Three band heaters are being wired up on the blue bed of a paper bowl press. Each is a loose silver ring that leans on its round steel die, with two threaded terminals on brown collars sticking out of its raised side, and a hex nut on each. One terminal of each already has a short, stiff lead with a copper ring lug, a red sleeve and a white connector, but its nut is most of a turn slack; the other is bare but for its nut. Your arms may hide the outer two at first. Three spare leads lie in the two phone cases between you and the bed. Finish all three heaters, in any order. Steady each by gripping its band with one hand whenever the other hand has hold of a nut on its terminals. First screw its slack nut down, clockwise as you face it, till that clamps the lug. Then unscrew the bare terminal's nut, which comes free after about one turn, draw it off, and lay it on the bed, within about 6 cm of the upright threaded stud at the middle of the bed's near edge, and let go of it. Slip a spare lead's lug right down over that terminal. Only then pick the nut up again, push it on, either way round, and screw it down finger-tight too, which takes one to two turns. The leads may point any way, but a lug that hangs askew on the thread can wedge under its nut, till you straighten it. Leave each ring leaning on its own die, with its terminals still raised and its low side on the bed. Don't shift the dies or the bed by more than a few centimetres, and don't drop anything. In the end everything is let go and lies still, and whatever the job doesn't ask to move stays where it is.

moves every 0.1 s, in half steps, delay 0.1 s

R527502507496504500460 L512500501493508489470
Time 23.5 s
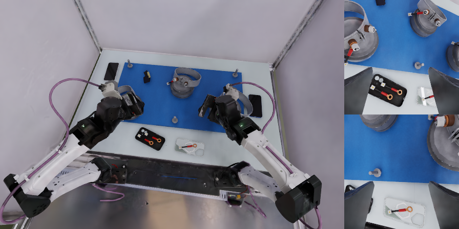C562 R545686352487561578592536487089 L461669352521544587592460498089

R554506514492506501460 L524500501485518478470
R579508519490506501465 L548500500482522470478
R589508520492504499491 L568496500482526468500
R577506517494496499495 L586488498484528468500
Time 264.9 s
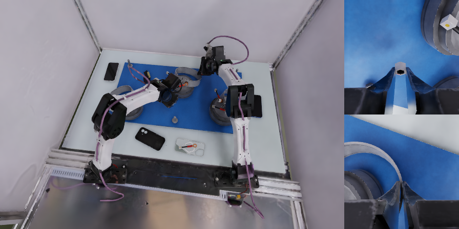C562 R543718435458569560591533525005 L505716382508588548565459564015

L543414557551458458490
L540414552551460456490
L542410549553460453490
L542410547553462451490
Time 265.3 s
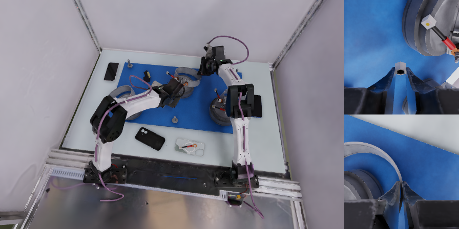C562 R543718435458569560591533525005 L510713385511578562548441565015

L540408548552462449490
L536410546552464447490
L532408547552464445490
L526414549552466443490
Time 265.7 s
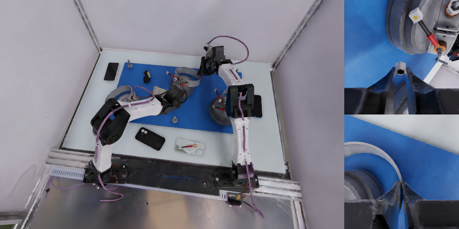C562 R543718435458569560591533525005 L515711388514564575527425560015

L522418550552470445490
L515426544543476455490
L507440541532482468490
L503456538524486479490
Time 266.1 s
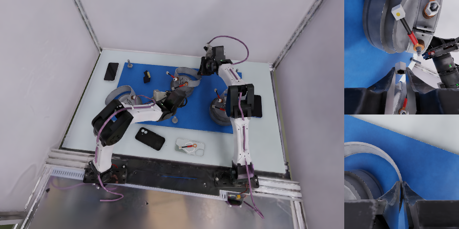C562 R543718435458569560591533525005 L518705392517549586507413548015

L498468534517488488490
L498478531513490492490
L497480529511492495490
L499474528511492493490
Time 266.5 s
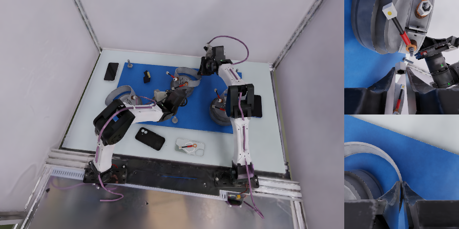C562 R543718435458569560591533525005 L518706393517546587504412546015

L497470527511492493490
L497466527511492493490
L497464527513492492490
L497464527513492492490
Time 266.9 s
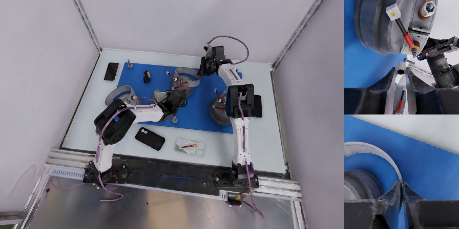C562 R543718435458569560591533525005 L518706393517546587504411546016

L499466524511494493490
L500474518507496495490
L501486510
L500496502
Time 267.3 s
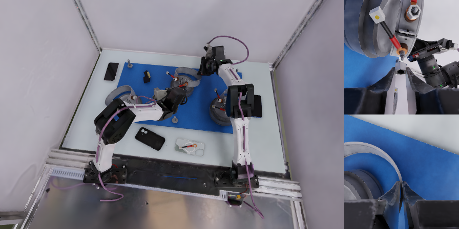C562 R543718435458569560591533525005 L518701397516541590499409542015

L500504498
L500508498
L500508496
L500506496
L500504498
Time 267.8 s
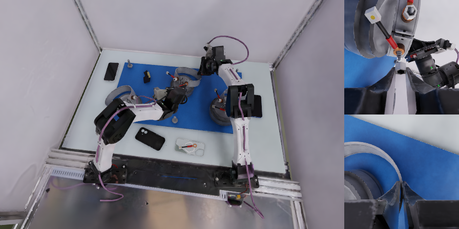C562 R543718435458569560591533525005 L518701397516541590499409542015

L500504498
L500504498
L500504498
L500504498
L504504502
L507506507
L507504507
L509506509
